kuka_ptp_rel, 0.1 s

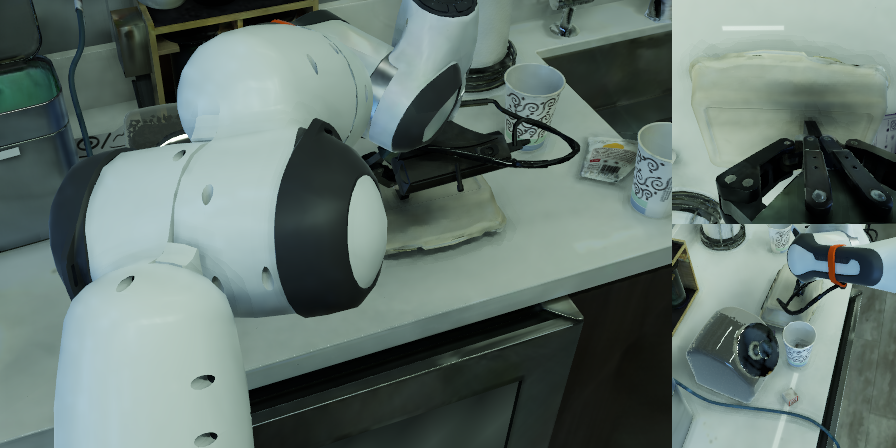R joints -14 37 -24 -88 29 134 -53, 654 -397 85, 27 -3 -96, -3 100 -4, 0. Camera -193 -38 859, 70 -22 -68, -30 -95 0

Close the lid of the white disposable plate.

PTP_REL {A1 0.89, A2 -1.87, A3 -0.56, A4 -0.66, A5 -1.80, A6 -1.10, A7 1.30}
GRIP(40.0)
